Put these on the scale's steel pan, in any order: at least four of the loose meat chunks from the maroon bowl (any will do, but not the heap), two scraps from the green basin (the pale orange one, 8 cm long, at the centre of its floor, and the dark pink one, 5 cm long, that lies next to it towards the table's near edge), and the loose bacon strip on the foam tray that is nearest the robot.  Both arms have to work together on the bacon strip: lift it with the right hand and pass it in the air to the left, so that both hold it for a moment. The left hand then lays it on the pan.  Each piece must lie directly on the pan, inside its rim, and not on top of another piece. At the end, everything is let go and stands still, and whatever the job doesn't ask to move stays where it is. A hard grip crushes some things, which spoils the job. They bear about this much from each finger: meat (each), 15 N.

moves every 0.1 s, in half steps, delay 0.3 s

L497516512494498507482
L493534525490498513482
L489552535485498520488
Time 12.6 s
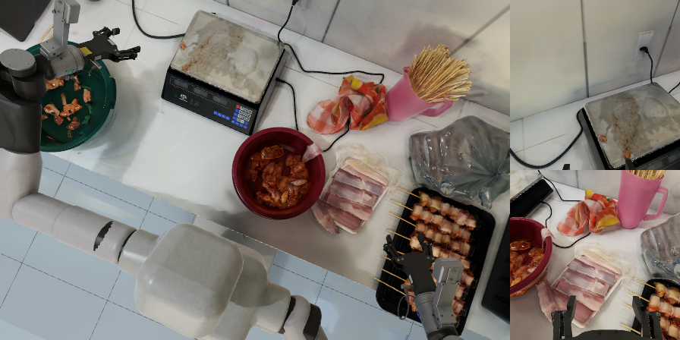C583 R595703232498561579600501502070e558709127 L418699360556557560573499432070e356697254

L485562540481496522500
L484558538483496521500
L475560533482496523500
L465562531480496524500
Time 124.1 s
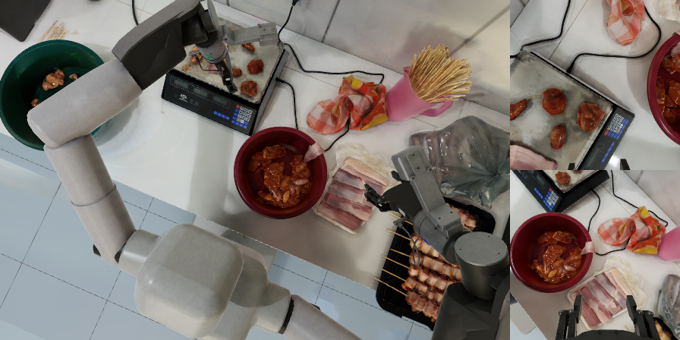C583 R569670264483585549590494542055e578649160 L486717339519598497517493402057e414645287

hold
hold
hold
hold
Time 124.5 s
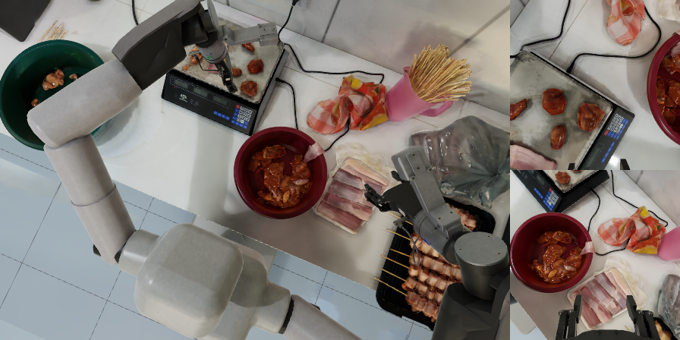C583 R569670264483585549590494542055e578649160 L486717339519598497517493402057e414645287

done
